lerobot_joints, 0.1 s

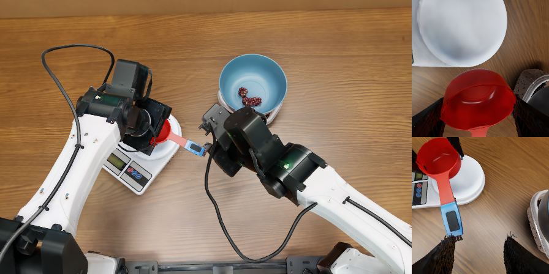R joints 42 78 56 -28 -2 -4, 278 6 181, 47 46 -75, 73 -68 4, 44. L joints -14 90 72 -56 11 -77, 319 139 155, 21 -24 -95, 85 -44 30, 61. Camera 31 28 897, 34 0 -94, -3 -100 -1
{"right_j1.pos": 42.2, "right_j2.pos": 78.1, "right_j3.pos": 55.8, "right_j4.pos": -28.0, "right_j5.pos": -2.0, "right_j6.pos": -4.3, "right_grip.pos": 49, "left_j1.pos": -14.0, "left_j2.pos": 89.7, "left_j3.pos": 71.6, "left_j4.pos": -56.0, "left_j5.pos": 10.6, "left_j6.pos": -77.0, "left_grip.pos": 69}

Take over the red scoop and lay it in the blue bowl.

{"right_j1.pos": 43.7, "right_j2.pos": 77.6, "right_j3.pos": 55.1, "right_j4.pos": -26.8, "right_j5.pos": -3.3, "right_j6.pos": -9.1, "right_grip.pos": 51, "left_j1.pos": -14.6, "left_j2.pos": 89.1, "left_j3.pos": 72.2, "left_j4.pos": -55.9, "left_j5.pos": 10.6, "left_j6.pos": -76.6, "left_grip.pos": 57}
